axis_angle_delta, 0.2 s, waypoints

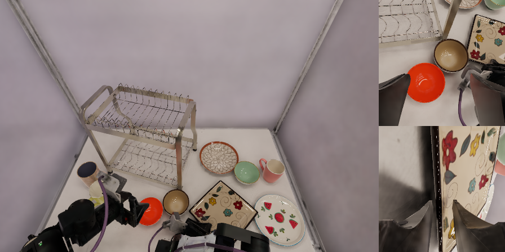R 186 -120 22, 78 -32 -54, 40 -41 82, 23. L 209 124 257, 78 -52 -33, -49 -85 18, 77. Camera -51 -56 877, 69 1 -72, 1 -100 0

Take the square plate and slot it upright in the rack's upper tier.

right position: -0.2 -0.7 -0.4; rotation: -0.40 0.71 -0.58 1.2; gripper: 1.4
left rotation: -0.51 -0.80 -0.31 0.1; gripper: 7.7
